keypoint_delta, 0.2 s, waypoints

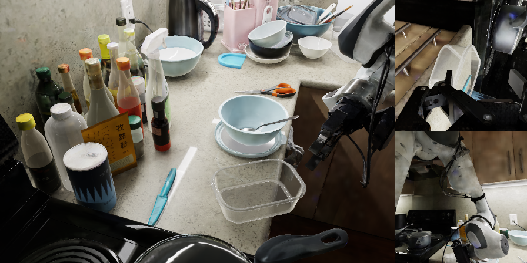R 244 495 540, -66 40 -63, -19 -91 -38, 80. Camera 593, 0 61 79, 100 0 0

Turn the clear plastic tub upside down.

R530545492458475517465456541
